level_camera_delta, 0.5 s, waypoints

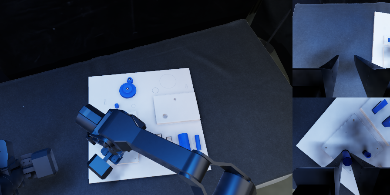R -82 726 182, -8 99 6, 62 0 79, 12. L -308 614 125, -17 83 54, 95 0 30, 32. Camera 771, 0 90 44, 100 0 0

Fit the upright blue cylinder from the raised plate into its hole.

R502506497508500508494 L500500500500500500499
